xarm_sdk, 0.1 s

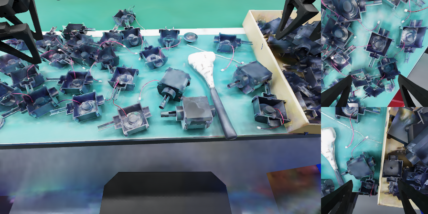R 498 -262 138, 5 5 -100, 2 -100 -5, 75. L 470 277 130, 0 -1 -100, -94 -34 0, 76. Base. Camera 219 27 316, 51 -1 -86, 0 -100 0
right.set_servo_cartesian([498.3, -261.8, 138.4, -177.4, -3.1, 1.1])
right.set_gripper_position(638)
left.set_servo_cartesian([470.3, 277.3, 129.8, -180.0, -0.5, -70.1])
left.set_gripper_position(642)
base.move(0.0, 0.0, 0.0)

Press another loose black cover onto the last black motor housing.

right.set_servo_cartesian([509.5, -281.8, 138.6, -178.0, -2.0, -7.0])
right.set_gripper_position(648)
left.set_servo_cartesian([470.3, 277.1, 129.7, -180.0, -0.5, -70.1])
left.set_gripper_position(645)
